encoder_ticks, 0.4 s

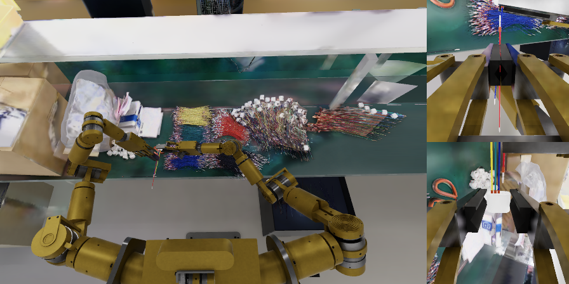R joints -49 101 74 -59 54 54 -150, 486 237 191, 20 91 -37, 2 37 93, 28. L joints 12 64 -52 -90 -84 117 -71, 429 259 203, -2 -37 -93, -4 -93 37, 0. Camera -14 -48 1226, 46 2 -89, -1 -100 -2
1490,3194,2887,1382,2658,2659,345,28,2183,2776,1459,1023,1089,3378,1236,0

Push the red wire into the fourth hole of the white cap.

1490,3196,2885,1378,2655,2662,353,0,2182,2776,1461,1024,1094,3376,1236,0
